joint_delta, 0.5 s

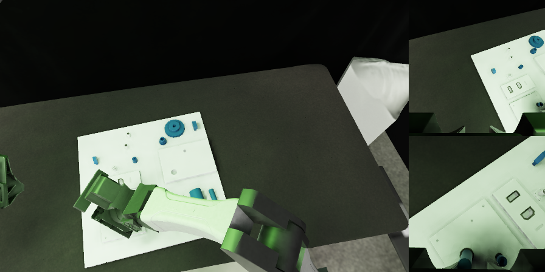R joints 57 119 86 -25 1 0, 266 146 31, 30 43 -85, 82 -57 0, 37. L joints 28 84 81 -55 32 38, 326 349 207, 64 -25 -73, -34 -94 3, 35. Camera 14 -4 827, 50 -9 -86, -19 -98 0

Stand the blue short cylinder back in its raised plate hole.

R510493515508500499499 L500500500500500500499
